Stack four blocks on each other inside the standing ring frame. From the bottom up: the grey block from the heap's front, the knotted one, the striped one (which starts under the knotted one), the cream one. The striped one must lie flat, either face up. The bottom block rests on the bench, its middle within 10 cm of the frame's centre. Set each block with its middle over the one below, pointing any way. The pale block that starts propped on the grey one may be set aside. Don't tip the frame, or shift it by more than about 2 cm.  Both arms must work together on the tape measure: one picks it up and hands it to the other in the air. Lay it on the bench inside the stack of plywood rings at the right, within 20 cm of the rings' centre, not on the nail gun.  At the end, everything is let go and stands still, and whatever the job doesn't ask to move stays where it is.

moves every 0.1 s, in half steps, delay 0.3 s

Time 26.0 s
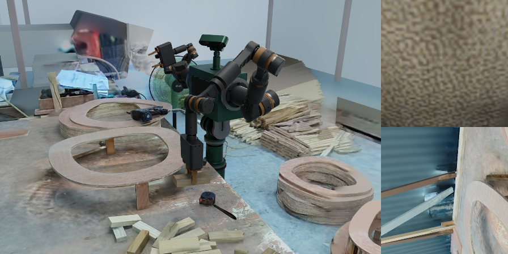C520 R439600810416526452523597511072e479630901 L499661537500600490528491405050e559554578 E530545

L326528715500526500490e370536604
L354552747507528496490e381548607
L391568761513526494490e396558604
L429574757516524492490e415558594
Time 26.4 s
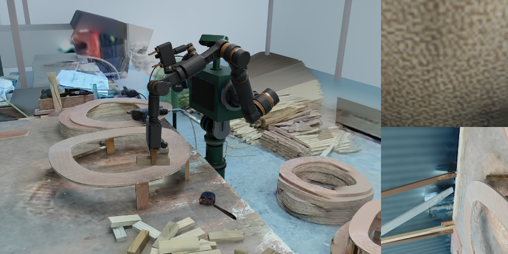C520 R439600810416526452523597511072e479630901 L461656566496599483517484403050e533555597 E530545

L464570727516522492490e437554580
L489554676515516493490e458542560
L500532604508510495490e476526537
L501512538e490512514
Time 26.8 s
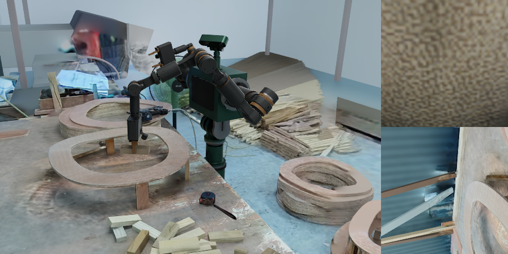C520 R439600811416526452523597511072e480630901 L440667613497600492501492400050e514565616 E530545

L500502507
hold
hold
hold
